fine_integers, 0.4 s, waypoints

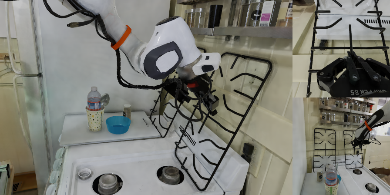R 744 -96 253, 57 -13 -81, 22 98 0, 8. Camera 228 -526 504, 47 82 -33, 88 -47 7
74405,-9554,25286,2817,25060,-889,751

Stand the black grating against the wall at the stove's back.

74784,-9934,24996,2701,24904,-722,8
